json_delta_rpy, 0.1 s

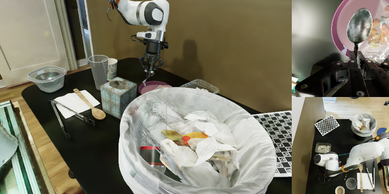R 658 95 104, -29 -14 -95, 53 -85 -3, 5. Camera 126 -487 498, 55 62 -56, 76 -64 5

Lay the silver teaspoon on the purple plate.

{"arm": {"position": {"x": 0.1, "y": -1.0, "z": -0.2}, "rotation": {"roll": 0.1, "pitch": -0.1, "yaw": 0.1}, "grip": 0.00}}
